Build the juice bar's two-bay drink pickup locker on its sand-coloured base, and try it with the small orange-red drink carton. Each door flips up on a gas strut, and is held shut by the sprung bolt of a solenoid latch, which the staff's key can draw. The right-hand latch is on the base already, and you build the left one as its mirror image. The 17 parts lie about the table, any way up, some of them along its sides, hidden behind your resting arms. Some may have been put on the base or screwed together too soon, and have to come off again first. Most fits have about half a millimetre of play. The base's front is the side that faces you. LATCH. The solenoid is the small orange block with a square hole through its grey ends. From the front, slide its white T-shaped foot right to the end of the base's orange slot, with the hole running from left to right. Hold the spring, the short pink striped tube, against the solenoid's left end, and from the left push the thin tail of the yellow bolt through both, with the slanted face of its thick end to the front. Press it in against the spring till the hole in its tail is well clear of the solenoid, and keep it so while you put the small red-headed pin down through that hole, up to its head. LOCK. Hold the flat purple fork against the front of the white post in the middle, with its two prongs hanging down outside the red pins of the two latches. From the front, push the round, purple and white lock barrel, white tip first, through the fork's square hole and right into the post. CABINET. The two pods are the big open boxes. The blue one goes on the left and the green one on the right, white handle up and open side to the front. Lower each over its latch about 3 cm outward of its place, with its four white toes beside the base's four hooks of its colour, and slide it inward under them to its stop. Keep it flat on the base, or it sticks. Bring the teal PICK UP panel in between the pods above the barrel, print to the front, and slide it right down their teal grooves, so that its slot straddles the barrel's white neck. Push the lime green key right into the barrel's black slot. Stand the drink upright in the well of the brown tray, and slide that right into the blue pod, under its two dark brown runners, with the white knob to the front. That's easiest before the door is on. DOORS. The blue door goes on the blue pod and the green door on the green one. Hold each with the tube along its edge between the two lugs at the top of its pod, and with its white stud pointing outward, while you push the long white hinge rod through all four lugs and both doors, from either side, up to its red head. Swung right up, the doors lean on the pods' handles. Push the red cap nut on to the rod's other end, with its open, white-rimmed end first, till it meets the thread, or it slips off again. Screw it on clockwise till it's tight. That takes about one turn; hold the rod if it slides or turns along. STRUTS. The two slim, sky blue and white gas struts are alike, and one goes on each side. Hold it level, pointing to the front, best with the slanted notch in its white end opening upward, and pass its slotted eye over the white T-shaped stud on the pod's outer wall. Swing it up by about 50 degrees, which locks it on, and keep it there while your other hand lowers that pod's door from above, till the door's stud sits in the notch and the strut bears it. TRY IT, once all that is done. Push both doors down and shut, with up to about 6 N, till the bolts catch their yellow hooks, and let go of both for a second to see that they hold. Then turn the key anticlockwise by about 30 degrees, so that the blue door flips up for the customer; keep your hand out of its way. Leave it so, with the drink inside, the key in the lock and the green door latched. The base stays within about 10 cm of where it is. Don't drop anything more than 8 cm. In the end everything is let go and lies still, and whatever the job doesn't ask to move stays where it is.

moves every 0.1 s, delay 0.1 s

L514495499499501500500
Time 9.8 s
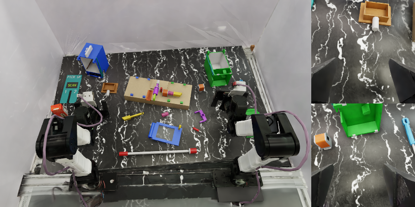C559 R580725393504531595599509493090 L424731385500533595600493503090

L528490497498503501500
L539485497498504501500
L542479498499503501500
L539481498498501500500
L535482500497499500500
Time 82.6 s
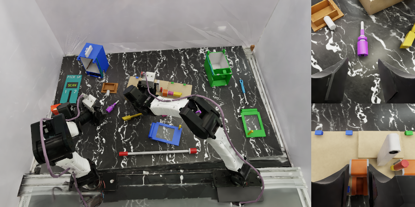C559 R489727406519535592598500480030 L432731378559535573578501437050

R501497505
R501497504
R501497504
R501497504
R501497504
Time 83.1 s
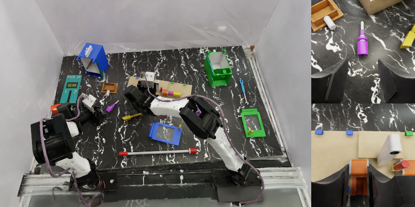C559 R489727406519535592598499481030 L432731378559535573578501437050

R501497504
R501497504
R501497504
R501497504
R501497504501501502514
R501497504501501502509
R501497504501501502508
hold
R497499495
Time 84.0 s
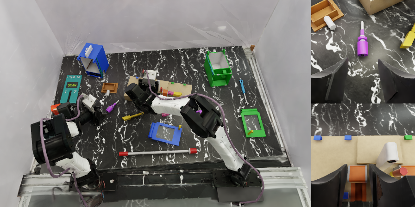C559 R490726409519535592598501479039 L432731378559535573578501437050

R496499494
R497499495
R499500497
R499500497
R496490486 L509494498498505503500
R493480474500499499500 L518488496495510507500
R494479474 L517487496495510508500
R503466476500499500500 L521482496495513511500
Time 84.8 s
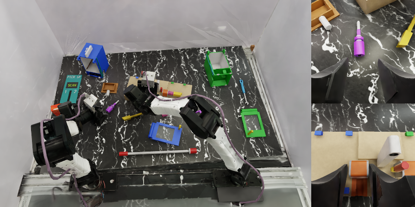C559 R487727404517537591598499482039 L435728378562538568573502432050

R515455481500500501500 L521488490491513512500
R528452485498498502500 L525493487488515514500
R538457485496496501500 L525494486488515515500
R535473489495496499500 L518499485490511512500
R538495489493494497500 L515505484490510512486
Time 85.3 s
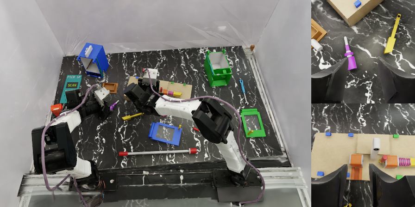C559 R491711398513537592599502485039 L444723378567551554560506420050

R542512490491492496500 L513507485491510511486
R545522488490491495500 L514504489492511511489
R531512493494493498500 L509503494494508509500
R514498499498495502500 L511510492493508510500
R503493501501496503500 L512514491492509510500
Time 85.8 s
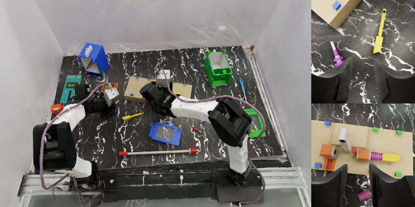C559 R505715394509545589600496492039 L450725375566563541549505413036

R503496500500497502500 L515514491492511510500
R505498500 L509509495494508508500
R506498500 L506508495496506507500
R507497500 L505507495496505507500
R507497500 L507507495496506507500
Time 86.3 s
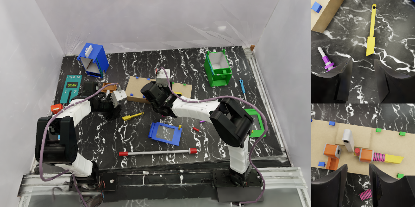C559 R505715394506546589600498494039 L454729373565570530540503408036

R505497501 L508507496496506506500
R502498501 L507506497496506506500
L506506496496506506500
R500502500 L505505497497505506500
R500502500 L503503497498504504500
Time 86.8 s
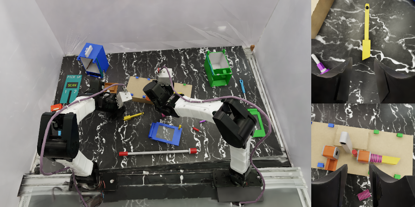C559 R506713395506545589600499494039 L457731372563574524534501406036

R500502500 L501502497498502503500
R500502500 L500501498498501502500
R500502500
R501502500
R500502500
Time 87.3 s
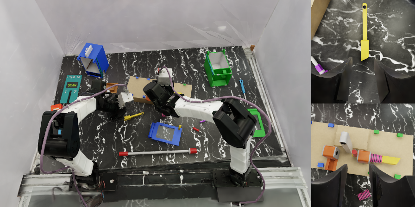C559 R506713395506545589600499494039 L458731371562576522532501405036

R500502500
R500502500
hold
hold
hold
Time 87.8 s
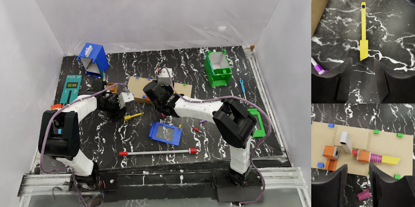C559 R506713395506545589600499494039 L458732371561577520532500405036

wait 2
L505507502
L508514502501501499500
L510518503
L508518503
L506517500
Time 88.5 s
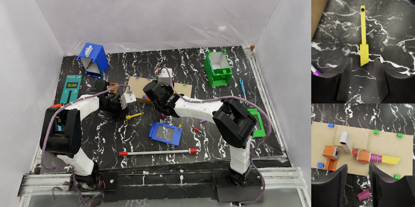C559 R506713395506545589600499494039 L460735372561577519529501404036

L505516499
L504515498
L504514498500497499500
L503514498499497499500
L503514498499497499500
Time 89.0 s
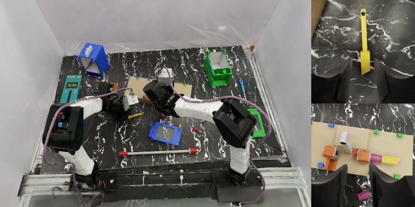C559 R506713395506545589600499494039 L462738373562576520528502404036

L502512498499497499500
L501510496
L500507495
L499506495
L499505495
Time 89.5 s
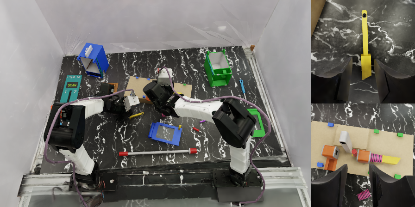C559 R506714395506545589600498494039 L463740374562576521529503404036

L499505495
L499505495
L499504496499499500470
L499504496499500501470
L498503497499500501479
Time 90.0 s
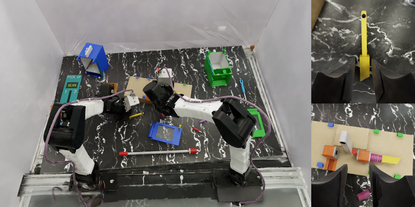C559 R506714395506545589600498494039 L463741373563575521531501405021

L497502498500500502491
L497501498500500502491
L497502498500500502491
L497502498
L497502498
L497502498
L497501498
L497501498
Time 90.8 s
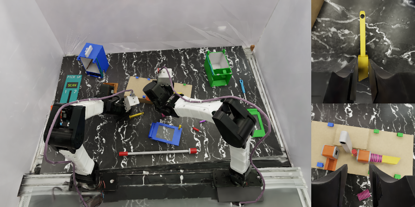C559 R506714395506545589600498494039 L464741373563575521531501405016

L497501498
L497502498
L497501498
L497501498
L498501498
L498501498
L498501498
L498501498
L499501498
L499501498
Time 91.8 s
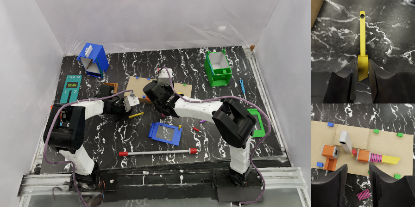C559 R506714395506545589600498494039 L463741373562575522531502405016

hold
R500496498498494497500 L499486499
R500493496496487494500 L499471499500499500490
R500490494493481491500 L495458501500491499490
R501485492492477490500 L495446510504484496490
R501481490492475490500 L496439518507478494490
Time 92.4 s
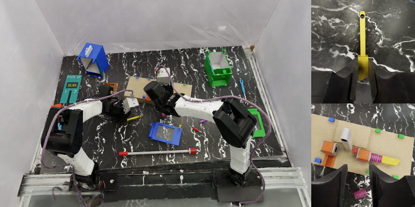C559 R506714394500550587599491506039 L460736367557580520536498407016

R499479488492473490500 L496440521508474493490
R498481487491472489500 L497443520507472492490
R498483487490472489500 L498445520507472492490
R497482488491472489500 L497444520507471491490
R496479488491472491500 L497443521507471491490
